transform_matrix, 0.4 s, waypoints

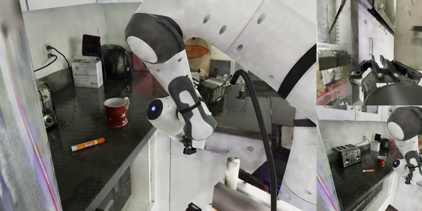R 458 -263 -56, -2 -72 -69, -29 67 -69, 28. Camera -71 489 539, 65 -63 -42, -70 -71 0
matrix: -0.957 -0.290 -0.018 0.458 -0.188 0.667 -0.721 -0.263 0.221 -0.686 -0.693 -0.056; gripper: 0.028

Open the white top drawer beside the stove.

matrix: -0.956 -0.290 -0.033 0.440 -0.166 0.631 -0.758 -0.288 0.241 -0.719 -0.652 -0.078
